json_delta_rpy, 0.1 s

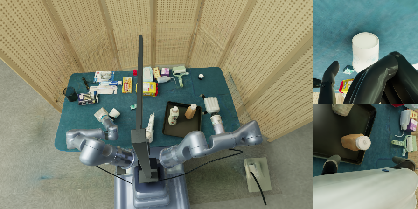R 352 -369 227, 44 29 -85, 87 10 48, 103, tips 1 67 147, -5 159 144, -16 79 90, -33 76 77, -52 81 73. L 365 290 76, 42 -33 -85, 63 78 0, 95, tips 4 58 155, 10 141 160, 23 70 97, 37 78 83, 50 83 70. Camera -199 -29 1271, 48 -3 -88, -4 -100 1

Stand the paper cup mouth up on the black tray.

{"left": {"position": {"x": 0.0, "y": 0.2, "z": -5.5}, "grip": 0.90}}
